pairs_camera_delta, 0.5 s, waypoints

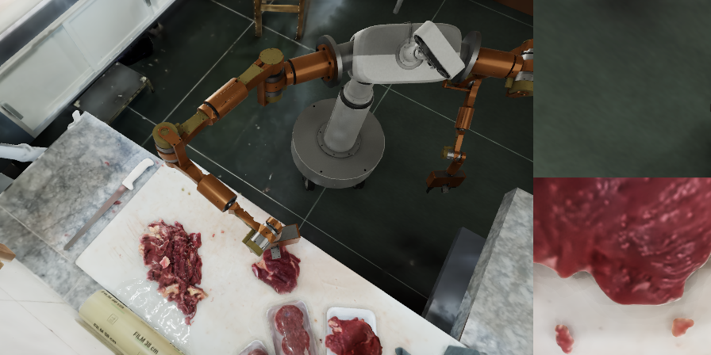R 21 228 1126, 0 37 93, -98 19 -7, 84. L 898 70 1766, 0 59 81, -100 3 -2, 84. Base. Head -47 40. Camera 1141, 0 -38 -93

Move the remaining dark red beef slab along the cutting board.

R: position x=+0 y=+0 z=+0 grip=-28 | L: position x=+0 y=-1 z=+0 rotation rx=+0.0 ry=-0.1 rz=-0.1 | base forward=+0 left=+0 turn_left=+0.0 | head pan=+0.3 tilt=-0.1
